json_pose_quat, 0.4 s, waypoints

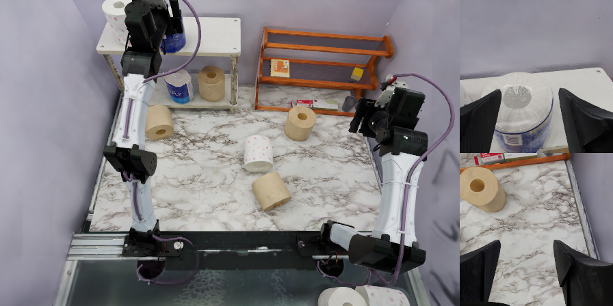R 300 -380 313, 78 -18 -60, -23 -97 0, 65. L 595 219 489, 99 -14 10, -14 -99 0, 69. Camera -159 39 958, 49 -1 -87, -1 -100 0
{"right": {"position": [0.300, -0.380, 0.313], "rotation": [0.051, 0.887, -0.104, 0.446], "gripper": 0.065}, "left": {"position": [0.595, 0.219, 0.489], "rotation": [0.051, 0.670, -0.048, 0.739], "gripper": 0.069}}

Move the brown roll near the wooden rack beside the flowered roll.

{"right": {"position": [0.438, -0.343, 0.246], "rotation": [0.011, 0.888, -0.030, 0.459], "gripper": 0.064}, "left": {"position": [0.489, 0.248, 0.496], "rotation": [0.042, 0.748, -0.046, 0.661], "gripper": 0.064}}
